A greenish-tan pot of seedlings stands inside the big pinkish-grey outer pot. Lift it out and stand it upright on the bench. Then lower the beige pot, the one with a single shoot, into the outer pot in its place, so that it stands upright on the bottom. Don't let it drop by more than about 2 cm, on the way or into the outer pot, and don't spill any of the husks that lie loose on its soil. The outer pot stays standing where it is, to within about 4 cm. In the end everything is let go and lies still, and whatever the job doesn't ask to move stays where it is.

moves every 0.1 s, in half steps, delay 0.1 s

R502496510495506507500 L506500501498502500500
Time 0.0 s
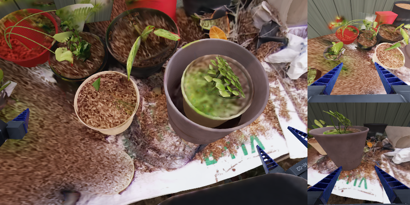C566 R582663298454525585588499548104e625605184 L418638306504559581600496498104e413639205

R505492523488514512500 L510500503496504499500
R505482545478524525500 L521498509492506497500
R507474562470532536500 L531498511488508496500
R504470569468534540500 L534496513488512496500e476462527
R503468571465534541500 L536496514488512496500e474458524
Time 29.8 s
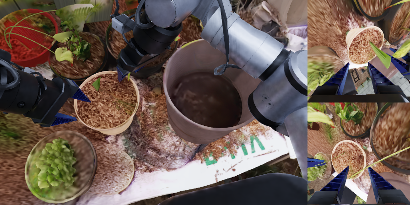C566 R484657339454589500567534566060e560596296 L457656313545587520562454563061e408602239

R496496499 L502496500
R496496499
hold
hold
hold
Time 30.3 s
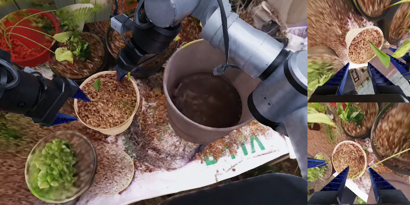C566 R483657339454589500567535566060e559596296 L457656313545587520562453563061e408602239

hold
R498506500 L500506502
R498514500 L500514502
R494532499 L500532502
R494550499 L498548502
R496552497 L500550500
R499546496 L502546502
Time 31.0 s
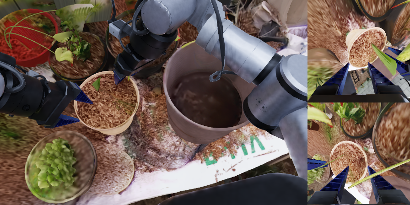C566 R481664339453588500566535566060e558599296 L457663314546587521561453563061e408604239

R499536494 L505536505
R499530492 L507534505
R500500500 L500500500500500500500
R500500500 L500500500
L502508500
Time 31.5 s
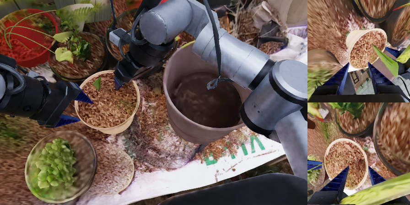C566 R480668338453588500567535566060e557602295 L457663315546586522561452563061e408605239

R500506498
R502506498
R502506498
R503506496 L497502495
R505508497 L491500491497500504500
R506508499 L493508493
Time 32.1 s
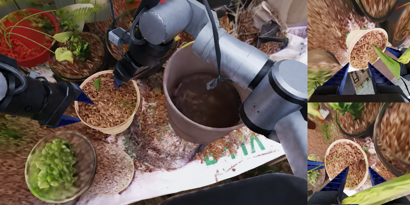C566 R480668338453588501566535566060e557602295 L457663315546586521561452563061e408605239

R506508501 L498516498
R506510501 L504524503
R506512501 L505526505
R504514501 L505522505
R504516499 L505516505
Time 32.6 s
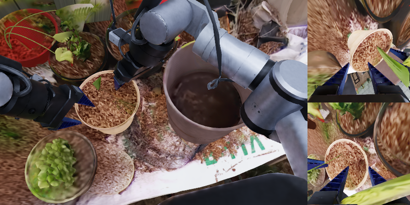C566 R480669338453588500566535566060e557602295 L457667315545587520562453563061e409607240

R504510499 L503508505
L500504502
hold
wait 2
R498498500 L503500505
R494496497 L509500509
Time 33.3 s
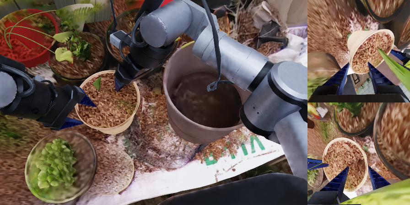C566 R480670338453588500567535566060e557603295 L458669316545587520562454564061e409608240

R493496495500500500495 L511498510500500500495
R491496493502498500495 L511498510500500498495
R491494493500498502495 L511494508502500498495
R489490492499498504495 L511490506502500498495
R489482492 L511482506503500496495
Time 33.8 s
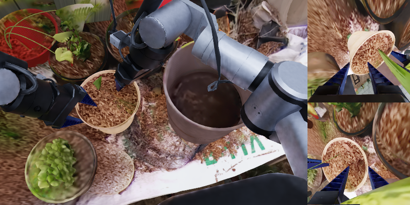C566 R481671338454589501567533566057e558603295 L458669316544588519562455564058e410608242

R487474492 L511474506
R485464492 L509464507
R485460492 L509460509
R485464492 L509464509
R485470492 L511470508
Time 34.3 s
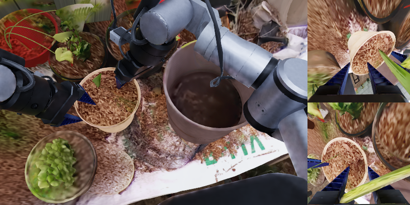C566 R481666338455589502567533566055e559601296 L458665316544588519562455565057e410606242

R485476492 L511476506
R485482492 L511482506
R483484491 L509486507
R483486491 L509486507
R485486492 L509486507
